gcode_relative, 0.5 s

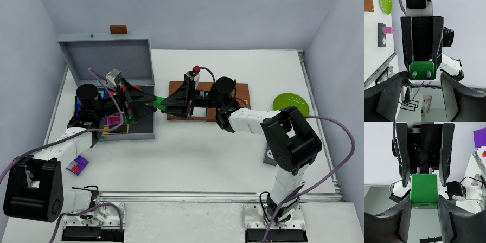R 285 63 276, 5 100 6, -5 6 -100, 36. L 292 106 278, 43 -90 -7, 5 -5 100, 56. Camera -166 6 976, 49 0 -87, 1 -100 0

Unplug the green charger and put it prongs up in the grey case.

T1 G91 G1 X0.0 Y0.0 Z0.0 A0.0 B0.0 C0.0 S23.4
T2 G91 G1 X2.9 Y-4.0 Z-0.1
